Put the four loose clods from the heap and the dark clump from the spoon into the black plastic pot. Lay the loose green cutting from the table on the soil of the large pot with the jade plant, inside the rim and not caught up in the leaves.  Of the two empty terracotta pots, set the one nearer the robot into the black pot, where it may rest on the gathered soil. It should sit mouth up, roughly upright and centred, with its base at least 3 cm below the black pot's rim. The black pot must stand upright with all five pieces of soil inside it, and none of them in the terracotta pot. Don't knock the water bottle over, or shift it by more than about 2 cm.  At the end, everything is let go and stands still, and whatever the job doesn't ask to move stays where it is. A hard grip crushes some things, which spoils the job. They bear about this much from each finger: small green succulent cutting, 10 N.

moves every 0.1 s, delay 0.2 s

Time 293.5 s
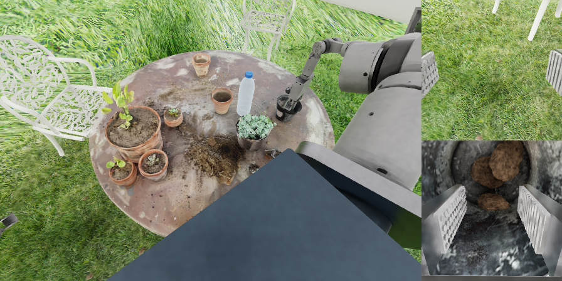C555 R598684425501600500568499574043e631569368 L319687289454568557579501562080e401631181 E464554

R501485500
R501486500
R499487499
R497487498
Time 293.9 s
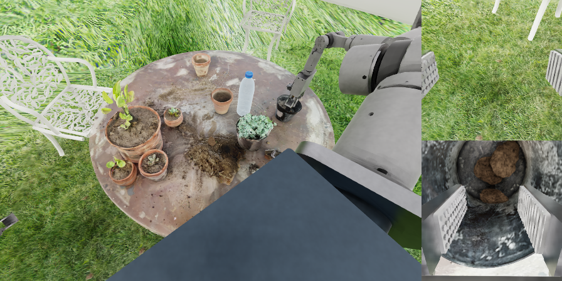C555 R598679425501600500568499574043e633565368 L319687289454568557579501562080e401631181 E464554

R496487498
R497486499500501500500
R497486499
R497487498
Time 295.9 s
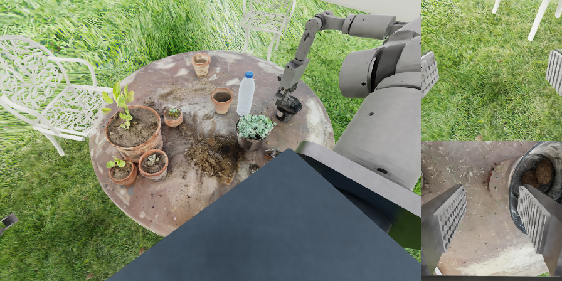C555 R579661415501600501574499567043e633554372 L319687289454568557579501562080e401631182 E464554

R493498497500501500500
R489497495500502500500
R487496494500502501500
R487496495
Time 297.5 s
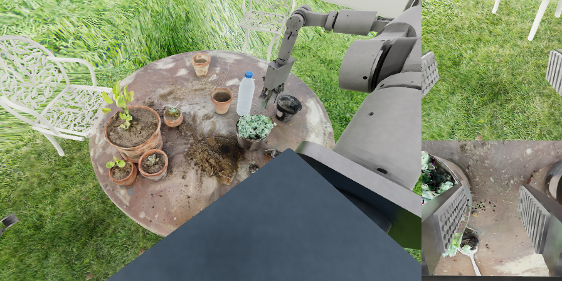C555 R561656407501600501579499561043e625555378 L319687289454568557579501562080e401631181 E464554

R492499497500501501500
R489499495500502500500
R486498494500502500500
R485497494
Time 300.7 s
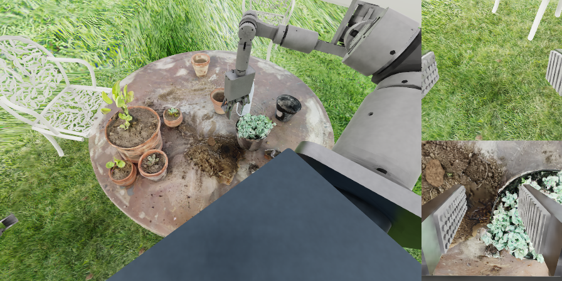C555 R524654388501600501587499548043e596577386 L319687288454568557579501562080e401631181 E464554

R491502496500501500500
R489503495500502500500
R487503494e489503501
R487503494499501500500e489503502
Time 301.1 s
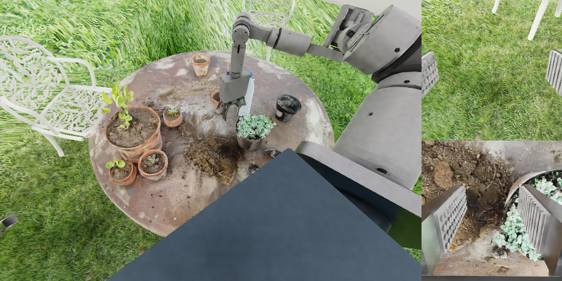C555 R520655387501600501588498547043e591579386 L319687288454568557579501562080e401631181 E464554

R487503494500502500500
R486504494
R487504494500501501500
R488506494500502501500
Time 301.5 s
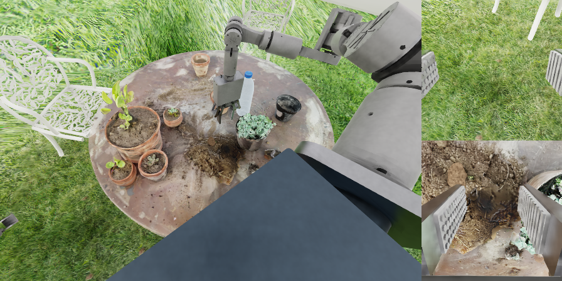C555 R515657384501600501590499544043e586582386 L319687288454568557579501562080e401631181 E464554

R490509495
R490510495499502500500
R491510495
R491509495500501500500
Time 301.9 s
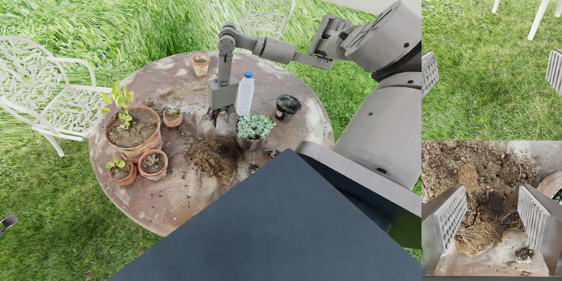C555 R510660381500600501591499542043e582586384 L319687288454568557579501562080e401631181 E464554

R491509496
R491508496500502500500
R494506497
R496506498e497499501
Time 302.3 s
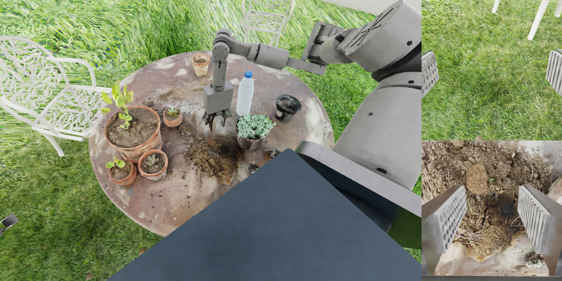C555 R507663380500600501591499540043e579588383 L319687288454568557579501562080e401631181 E464554

R497507499e498499501
R498507499
R498507499
R497506498
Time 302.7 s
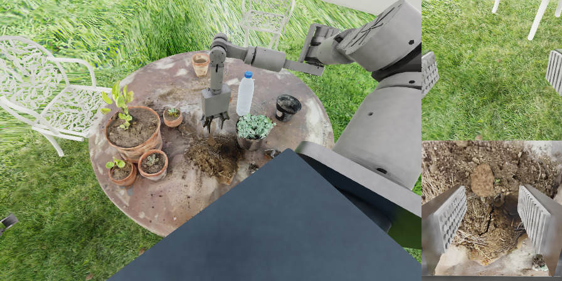C555 R505666379500600501592499539043e577589382 L319687288454568557579501562080e401631181 E464554

R498505499500501500500
R498505499
R498505499
R499504499
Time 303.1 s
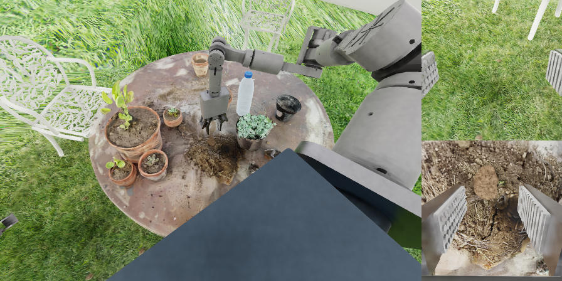C555 R504668379500600501592499539043e576591382 L319687288454568557579501562080e401631181 E464554

R499504499
R499504499
R499504499
R499504500
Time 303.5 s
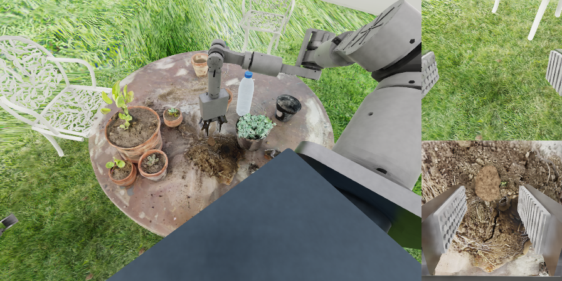C555 R503670378500600501592499538043e576592381 L319687288454568557579501562080e401631181 E464554

R498503500500501500500
R498503499
R498504499
R499504499
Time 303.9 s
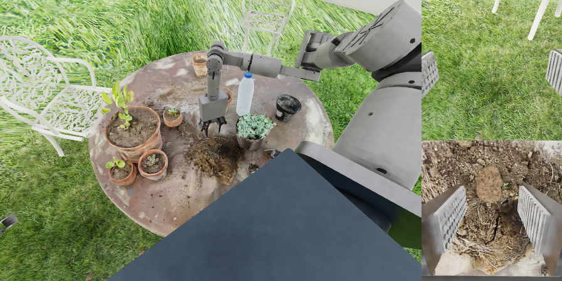C555 R503672378500600501592499538043e575593380 L319687288454568557579501562080e401631181 E464554

R499504499
R499502500
hold
hold
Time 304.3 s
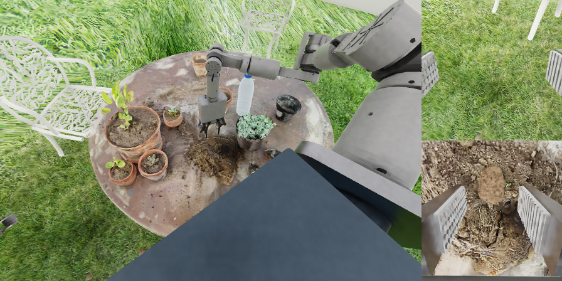C555 R502673378500600501593499538043e575593380 L319687288454568557579501562080e401631181 E464554

hold
R500506500
R500511499
R501512498
R500510499
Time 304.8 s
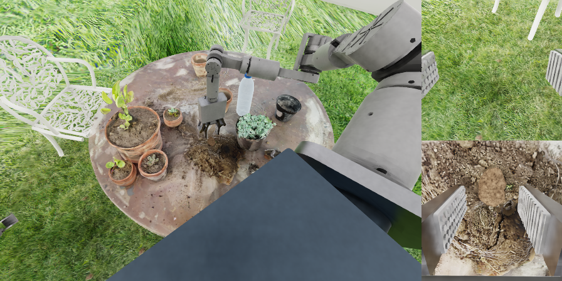C555 R502675378500600501593499537043e575594379 L319687288454568557579501562080e401631181 E464554

R500509499
R500508499
R500508499
R500508500
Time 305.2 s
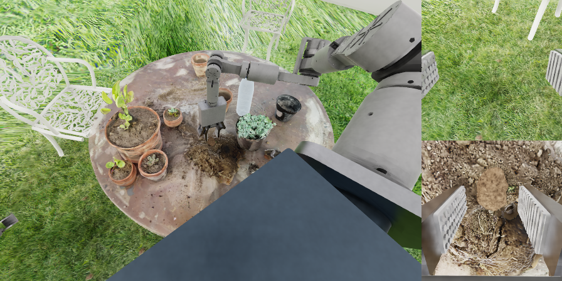C555 R502679378500600501593499537043e575596378 L319687288454568557579501562080e401631181 E464554

R501507500
R500506499
R500506499
R500505500
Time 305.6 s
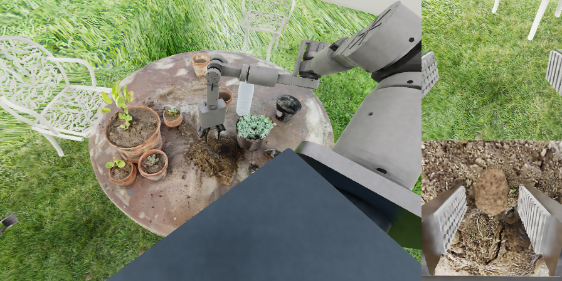C555 R502682378500600501593499537043e575597377 L319687288454568557579501562080e401631181 E464554

R500504500
R500504500
R500503500
R500503499
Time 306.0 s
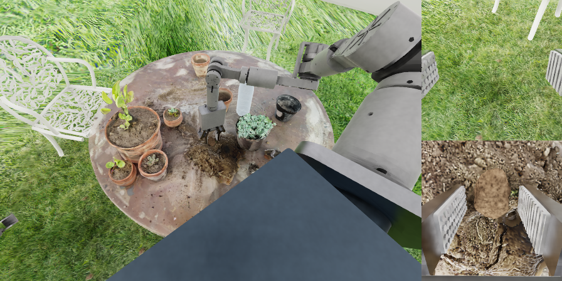C555 R502684378500600501593499537043e575598376 L319687288454568557579501562080e401631181 E464554

R500504499
R500504500
R500504500
R500504500
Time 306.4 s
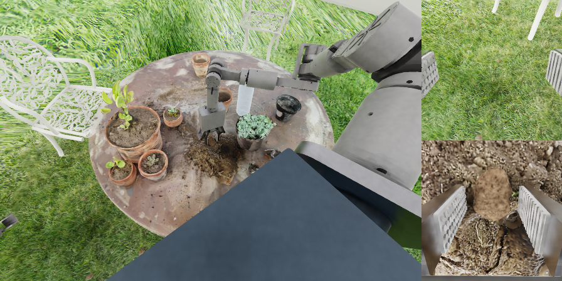C555 R502685377500600501593499537043e575599376 L319687288454568557579501562080e401631181 E464554

R501504500
R500504500
R500504499
R500502499500501500495
